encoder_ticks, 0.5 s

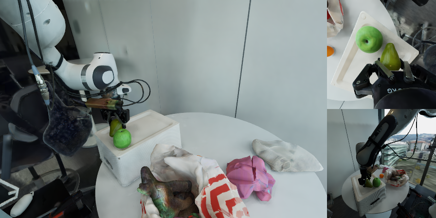R joints 15 16 14 -126 -5 141 3, 482 273 196, -3 1 -100, -48 88 2, 67. Camera 196 -383 596, 61 67 -43, 71 -70 -8
2217,2230,2211,619,1995,3649,2087,67

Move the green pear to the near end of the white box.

2229,2245,2198,597,1961,3698,2127,32
